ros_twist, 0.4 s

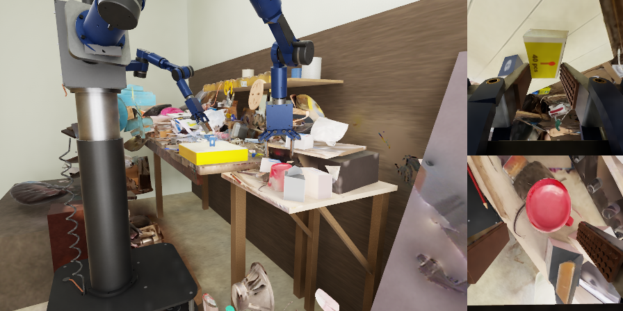R 481 -390 91, 19 21 -96, 85 -53 5, 74. L 453 184 126, 38 -35 -86, 68 74 0, 34. Camera -75 -1147 261, 44 88 -18, 89 -45 0

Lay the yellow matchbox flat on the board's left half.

right_twist: {linear: {x: 0.000, y: 0.000, z: 0.000}, angular: {x: 0.00, y: 0.00, z: 0.00}}
right_gripper: {position: 0.075}
left_twist: {linear: {x: 0.002, y: 0.002, z: -0.038}, angular: {x: 0.00, y: 0.00, z: 0.00}}
left_gripper: {position: 0.031}
